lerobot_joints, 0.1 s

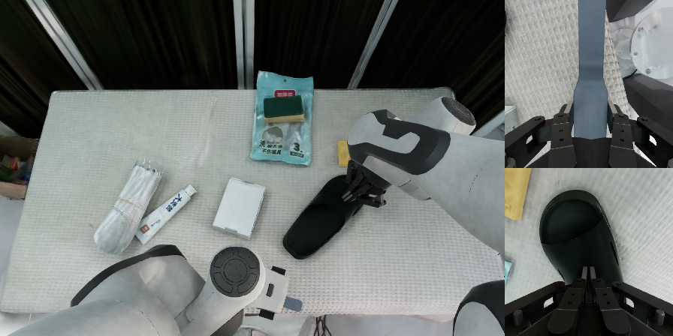R joints 7 18 -9 -132 29 135 -9, 476 -216 73, -17 31 -94, -87 -49 0, 1. L joints -13 0 -27 -168 1 169 17, 251 33 53, 0 0 -100, -97 23 0, 36. Camera 195 16 882, 38 1 -92, 6 -100 2
{"right_j1.pos": 6.6, "right_j2.pos": 18.3, "right_j3.pos": -8.7, "right_j4.pos": -131.6, "right_j5.pos": 29.4, "right_j6.pos": 134.9, "right_j7.pos": -9.4, "right_grip.pos": 2, "left_j1.pos": -13.1, "left_j2.pos": 0.2, "left_j3.pos": -27.5, "left_j4.pos": -168.1, "left_j5.pos": 1.3, "left_j6.pos": 168.6, "left_j7.pos": 16.7, "left_grip.pos": 42}

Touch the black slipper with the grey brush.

{"right_j1.pos": 6.8, "right_j2.pos": 19.3, "right_j3.pos": -8.6, "right_j4.pos": -131.6, "right_j5.pos": 29.6, "right_j6.pos": 136.2, "right_j7.pos": -9.5, "right_grip.pos": 0, "left_j1.pos": -13.9, "left_j2.pos": -2.7, "left_j3.pos": -28.3, "left_j4.pos": -168.2, "left_j5.pos": -5.1, "left_j6.pos": 165.9, "left_j7.pos": 21.3, "left_grip.pos": 0}
